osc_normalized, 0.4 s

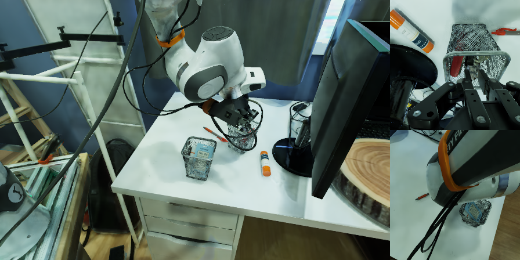R 633 209 127, 42 22 -88, -45 89 1, 18. Camera 308 -313 500, 23 79 -57, 96 -28 0

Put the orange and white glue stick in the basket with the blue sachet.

[0.000, 0.000, 0.000, 0.000, 0.000, 0.000, 0.58]
